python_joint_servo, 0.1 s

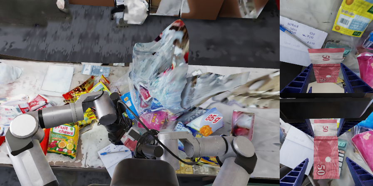R joints -65 -47 50 -140 -62 87 -50, 279 0 113, 26 43 -87, 85 -52 0, 84. L joints -91 59 -80 -106 108 68 -34, 312 56 86, -14 -22 -96, 86 -52 -1, 64. Camera 71 -12 1100, 42 1 -91, 5 -100 1
right.servo_j([-1.143, -0.816, 0.875, -2.438, -1.090, 1.525, -0.870])
right.gripper.move(0.084)
left.servo_j([-1.594, 1.023, -1.390, -1.843, 1.881, 1.195, -0.592])
left.gripper.move(0.064)

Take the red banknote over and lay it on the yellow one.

right.servo_j([-1.137, -0.803, 0.892, -2.430, -1.062, 1.523, -0.864])
right.gripper.move(0.080)
left.servo_j([-1.595, 1.027, -1.389, -1.846, 1.879, 1.195, -0.592])
left.gripper.move(0.054)
